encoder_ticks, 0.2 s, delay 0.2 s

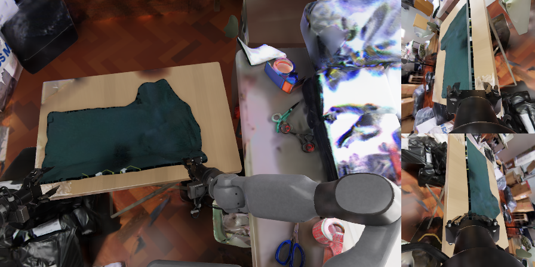R joints -135 -64 74 108 50 -20 14, 528 63 65, 54 52 -67, 72 13 68, 10. L joints 117 -22 -74 -100 1 -13 36, 439 501 64, 68 -23 -69, -73 -13 -67, 72. Camera 159 -21 1074, 43 3 -90, 7 -100 0
515,1316,2890,3278,2616,1816,2202,10,3375,1798,1210,911,2057,1905,2462,72

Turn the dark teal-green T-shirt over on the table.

515,1316,2890,3278,2616,1816,2202,0,3369,1804,1212,914,2052,1906,2454,72
